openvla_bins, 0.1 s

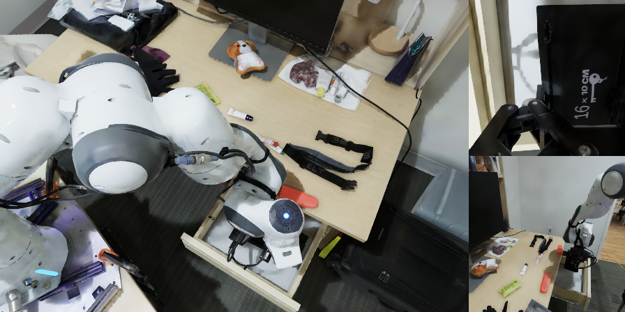R 114 252 1010, 2 38 93, 51 -80 31, 65. Camera 931, 0 -45 -89

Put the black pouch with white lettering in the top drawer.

129 132 137 128 128 128 72
